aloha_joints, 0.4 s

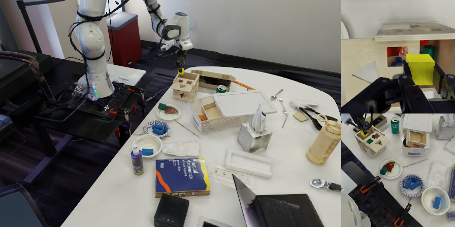R joints 46 21 -2 -137 0 159 46, 364 353 202, 1 1 -100, 4 100 1, 30. Camera 733 -928 984, -25 72 -65, 95 33 0
[0.798, 0.363, -0.027, -2.389, -0.002, 2.770, 0.796, 0.34]

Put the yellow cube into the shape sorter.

[0.826, 0.429, -0.017, -2.309, -0.008, 2.737, 0.812, 0.00]
